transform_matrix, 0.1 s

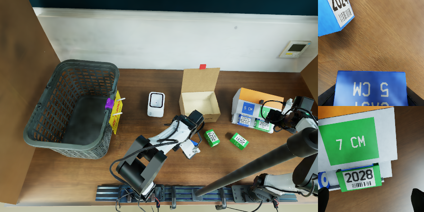R 313 -400 139, 45 -21 -87, -43 -90 0, 89. L 221 97 95, 19 4 -98, -69 71 -10, 57. Camera -119 211 940, 54 -3 -84, 0 -100 4
right matrix: 0.782 -0.431 0.450 0.313 -0.375 -0.902 -0.213 -0.400 0.497 -0.002 -0.868 0.139; gripper: 0.089
left matrix: -0.697 -0.692 0.187 0.221 -0.698 0.715 0.044 0.097 -0.164 -0.100 -0.981 0.095; gripper: 0.057

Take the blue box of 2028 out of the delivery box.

right matrix: 0.782 -0.432 0.449 0.313 -0.376 -0.902 -0.213 -0.400 0.497 -0.002 -0.868 0.139
left matrix: -0.717 -0.609 0.339 0.214 -0.568 0.792 0.224 0.114 -0.405 -0.032 -0.914 0.077; gripper: 0.051
